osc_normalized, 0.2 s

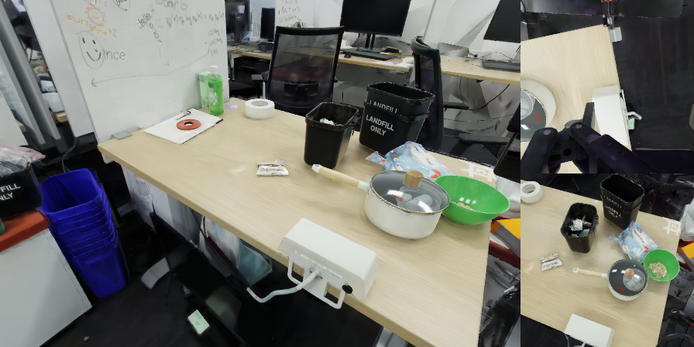R 281 188 353, 0 -7 -100, -2 100 -7, 89. Camera 262 501 468, 65 -53 -54, -63 -78 1

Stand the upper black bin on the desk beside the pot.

[0.039, -0.051, -0.005, 0.001, -0.003, -0.001, -0.10]
